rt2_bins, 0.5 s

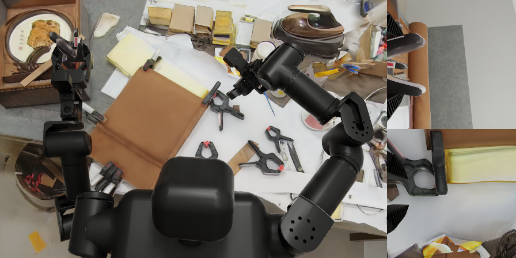R 533 -143 101, 21 29 -94, 80 -61 -1, 36. L 565 404 306, 99 12 10, 13 -99 -8, 68. Camera -37 5 1167, 36 0 -93, 4 -100 1

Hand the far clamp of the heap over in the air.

0 128 128 128 128 128 128 156 141 147 122 113 142 139 104
